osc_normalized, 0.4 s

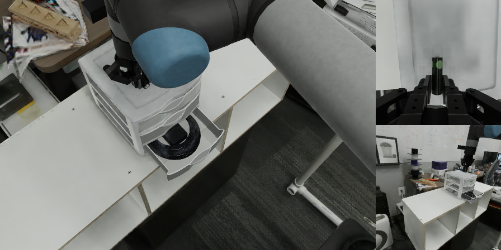R 659 -48 223, 7 0 -100, -6 -100 0, 14. Camera 316 141 785, 34 -30 -89, -65 -76 1

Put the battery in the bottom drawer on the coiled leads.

[-0.154, -0.054, 0.013, 0.000, -0.014, 0.012, 1.00]
